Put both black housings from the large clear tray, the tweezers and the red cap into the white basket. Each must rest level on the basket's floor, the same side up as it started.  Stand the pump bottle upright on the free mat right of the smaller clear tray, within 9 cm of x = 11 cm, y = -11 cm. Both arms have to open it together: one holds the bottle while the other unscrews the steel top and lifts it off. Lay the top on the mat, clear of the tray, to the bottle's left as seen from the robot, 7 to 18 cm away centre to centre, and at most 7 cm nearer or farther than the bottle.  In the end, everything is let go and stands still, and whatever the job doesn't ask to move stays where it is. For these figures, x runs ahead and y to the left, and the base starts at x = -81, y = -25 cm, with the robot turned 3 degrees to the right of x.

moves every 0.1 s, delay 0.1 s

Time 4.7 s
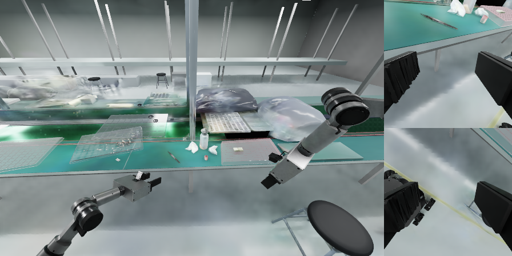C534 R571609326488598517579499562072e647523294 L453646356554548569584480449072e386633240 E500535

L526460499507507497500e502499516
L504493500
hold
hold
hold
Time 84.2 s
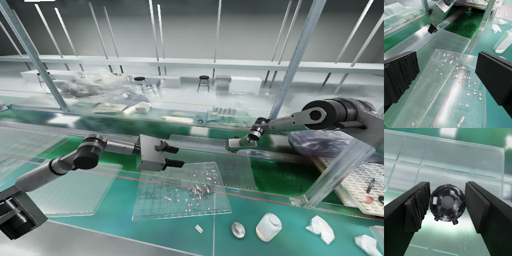C534 R563645405499581559600499504044e585533316 L485606350580553529535500406073e367596299 E500535

R502466465496495500500
R502468463496494500500
R502474466496495500500
R502477470497496500500
R501487485
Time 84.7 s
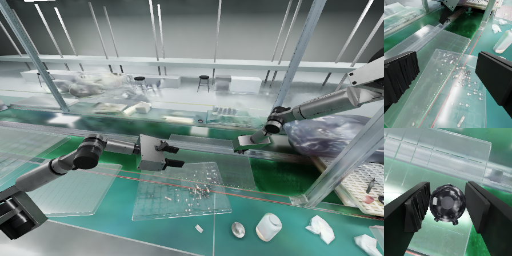C534 R565630386494585552599499514044e593512309 L485606350580553529535500406073e367596299 E500535

R500496498
hold
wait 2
R507502492498502499500e504498499
R525508467491506497500e512491494
R544512435483511495500e520484489
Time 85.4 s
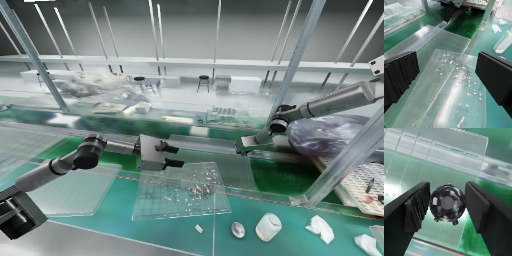C534 R568629380496588548599498513044e597507306 L485606350580553529535500406073e367596299 E500535

R556511405477514492500e527480483
R560505383473515490500e532479480
R557496370471514490500e535480477
R550487371472511490500e534483476
R541481384475508490500e531488479
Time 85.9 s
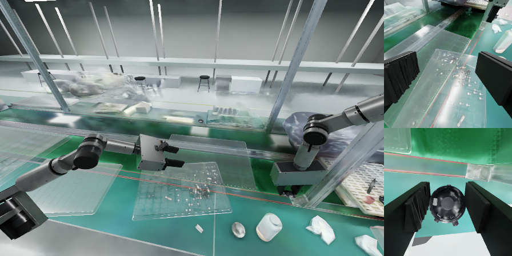C534 R599631320520598499598480492044e611497297 L485606350580553529535500406073e367596299 E500535

R529480412481505493500e524492483
R515486450489502496500e514495489
R505495482496500499500e505499496
R500500497
hold
